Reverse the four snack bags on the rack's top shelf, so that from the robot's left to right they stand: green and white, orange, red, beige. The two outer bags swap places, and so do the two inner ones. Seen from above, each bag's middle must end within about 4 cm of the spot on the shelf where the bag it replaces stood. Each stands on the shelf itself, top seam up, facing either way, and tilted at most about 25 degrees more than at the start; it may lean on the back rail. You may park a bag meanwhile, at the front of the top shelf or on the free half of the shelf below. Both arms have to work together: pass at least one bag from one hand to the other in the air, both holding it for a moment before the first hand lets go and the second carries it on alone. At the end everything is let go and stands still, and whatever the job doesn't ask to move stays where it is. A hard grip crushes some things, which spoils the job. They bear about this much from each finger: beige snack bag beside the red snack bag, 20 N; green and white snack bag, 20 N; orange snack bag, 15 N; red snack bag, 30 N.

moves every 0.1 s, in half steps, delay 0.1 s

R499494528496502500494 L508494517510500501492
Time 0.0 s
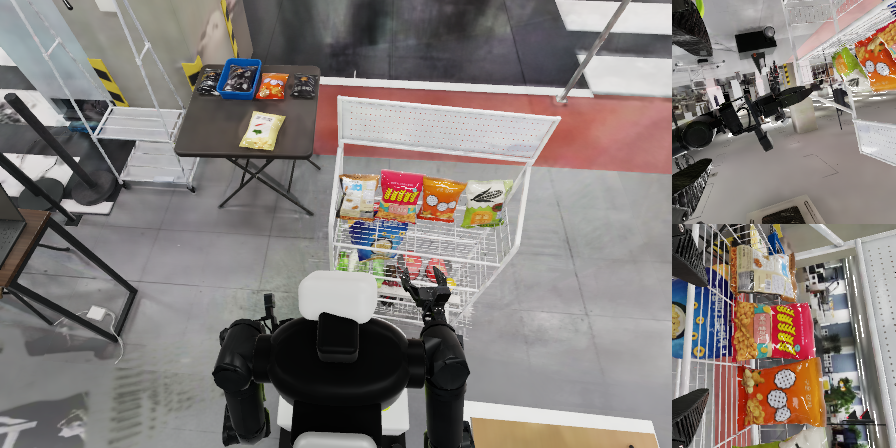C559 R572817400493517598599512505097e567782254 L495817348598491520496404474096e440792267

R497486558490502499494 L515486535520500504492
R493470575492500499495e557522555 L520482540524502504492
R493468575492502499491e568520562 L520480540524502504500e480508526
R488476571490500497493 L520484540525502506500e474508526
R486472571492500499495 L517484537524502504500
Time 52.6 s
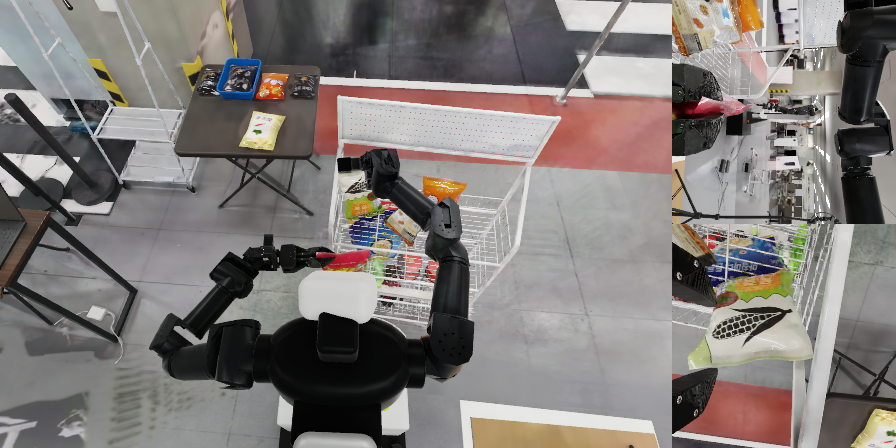C559 R528790475493589544494455589064e568726370 L497782389600500505505504400008e389773311

R502506498
R500504500
hold
hold
hold
hold
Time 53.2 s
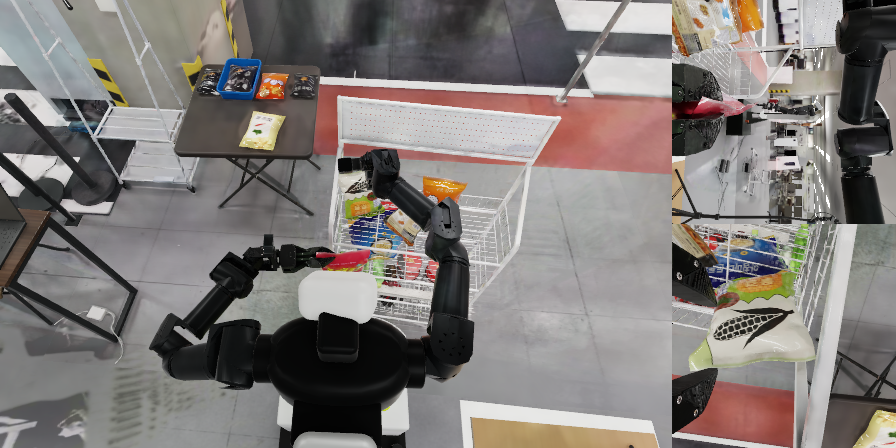C559 R528791475494590544494456589064e568726370 L497782389600500505505504400008e389773311

hold
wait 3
R530506493497514506500
R557512485495526510500
R551508489497522508500
R543508488495520509500
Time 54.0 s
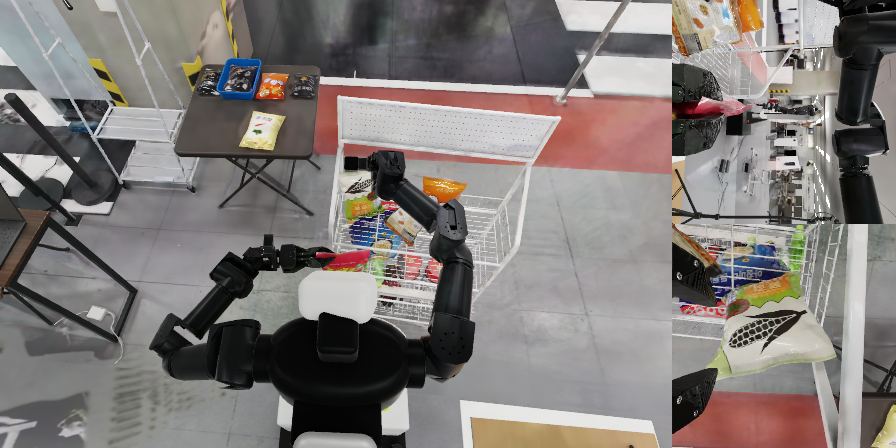C559 R535793473495590542506458590064e572727369 L497782389600500505505504400008e389773311

R551510485495526510500
R549508492497522508500
R547510490497520508500
R555510485495526512500
R549508490495522509500
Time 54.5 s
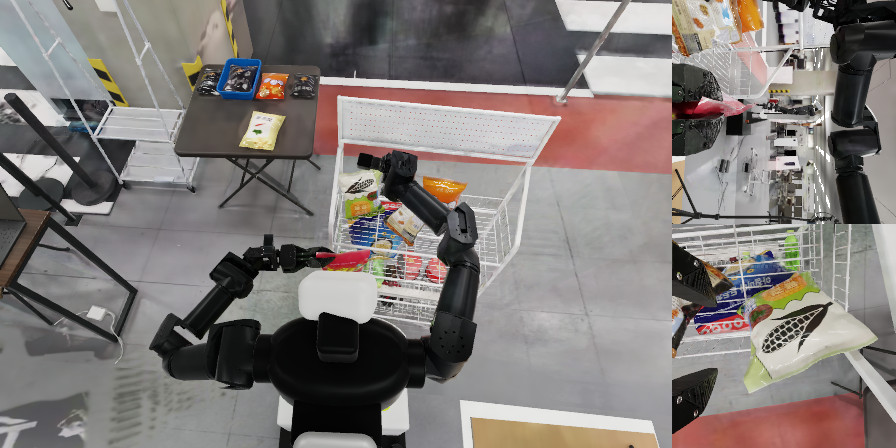C559 R547795470495592539527463589064e578729368 L497782389600500505505504400008e389773311

R547508490495522509500
R555512485495526512500
R551508489497520508500
R549508490497522508500
R553510487495528510500
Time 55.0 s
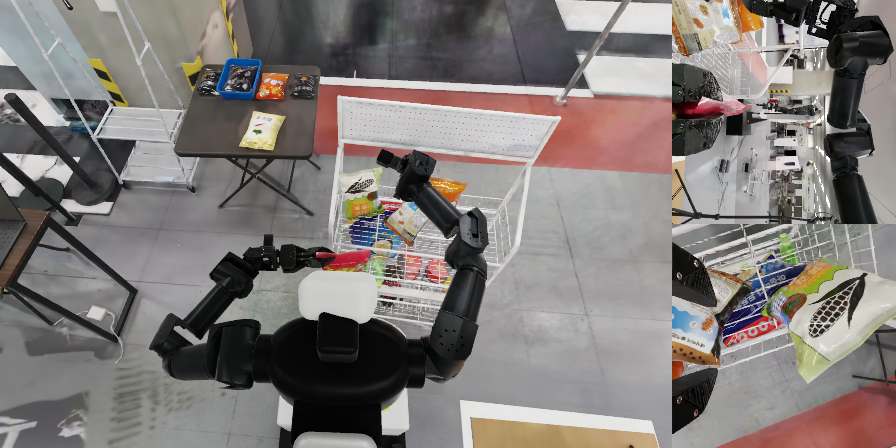C559 R560798467496593536548470583064e584731366 L497782389600500505505504400008e389773311

R549510490495522509500
R547508490497520508500
R547508488497522508500
R553508489495522509500
R528504496496512504500
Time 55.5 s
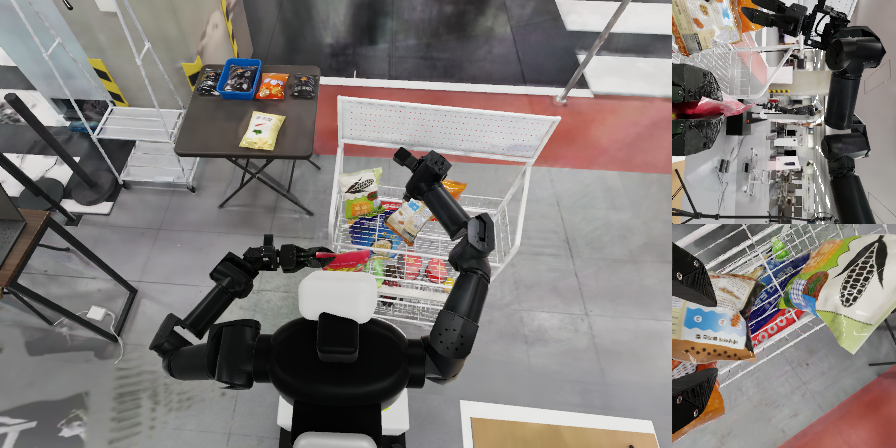C559 R571801464496594533564477573064e587732364 L497782389600500505505504400008e389773311

R524504496498510504500
R524504494498512504500
R528504494498512504500
R524502496498510504500
R520502496498508502500
